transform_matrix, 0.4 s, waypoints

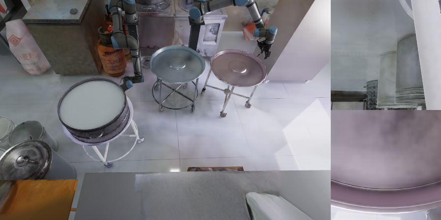R -365 -1049 -79, 1 -14 -99, 99 12 0, 87. L -723 611 -342, -26 84 -47, -95 -30 0, 88. Camera -1945 28 1188, 57 -2 -82, -1 -100 1
right matrix: -0.118 0.993 0.012 -0.365 0.983 0.118 -0.141 -1.049 -0.141 -0.005 -0.990 -0.079; gripper: 0.087
left matrix: 0.139 -0.955 -0.263 -0.723 -0.448 -0.297 0.843 0.611 -0.883 0.000 -0.469 -0.342; gripper: 0.088

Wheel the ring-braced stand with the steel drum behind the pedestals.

right matrix: -0.119 0.993 0.008 -0.365 0.985 0.119 -0.127 -1.049 -0.127 -0.007 -0.992 -0.079
left matrix: 0.114 -0.970 -0.216 -0.617 -0.455 -0.245 0.856 0.613 -0.883 0.001 -0.469 -0.343
